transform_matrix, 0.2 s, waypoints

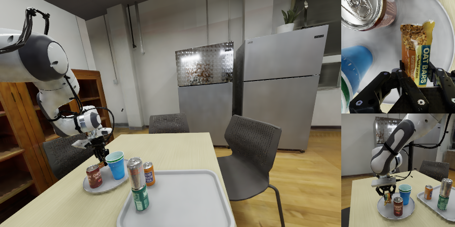R 591 310 58, -5 -12 -99, 23 96 -13, 38. Camera 87 -302 482, 92 30 -24, 29 -95 -10
matrix: -0.971 0.235 -0.049 0.591 0.239 0.963 -0.122 0.310 0.019 -0.130 -0.991 0.058; gripper: 0.038

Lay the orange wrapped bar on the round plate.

matrix: -0.967 0.254 -0.039 0.595 0.257 0.957 -0.134 0.309 0.003 -0.140 -0.990 0.041; gripper: 0.000
